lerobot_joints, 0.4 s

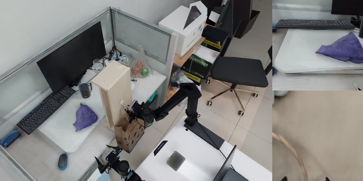R joints 58 100 47 37 50 5, 343 -8 191, 97 13 -20, 15 -98 9, 31. L joints 1 0 2 -4 -1 -2, 244 309 196, 100 3 -6, 4 -100 3, 88. Camera -175 509 1330, 40 -46 -79, -75 -67 1
{"right_j1.pos": 57.8, "right_j2.pos": 99.9, "right_j3.pos": 47.1, "right_j4.pos": 37.2, "right_j5.pos": 50.1, "right_j6.pos": 5.0, "right_grip.pos": 35, "left_j1.pos": 1.4, "left_j2.pos": -0.4, "left_j3.pos": 2.1, "left_j4.pos": -3.8, "left_j5.pos": -1.1, "left_j6.pos": -1.7, "left_grip.pos": 100}

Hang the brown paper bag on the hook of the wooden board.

{"right_j1.pos": 61.0, "right_j2.pos": 97.2, "right_j3.pos": 44.4, "right_j4.pos": 36.0, "right_j5.pos": 53.4, "right_j6.pos": 6.4, "right_grip.pos": 36, "left_j1.pos": 1.4, "left_j2.pos": -0.4, "left_j3.pos": 2.1, "left_j4.pos": -3.8, "left_j5.pos": -1.1, "left_j6.pos": -1.7, "left_grip.pos": 100}
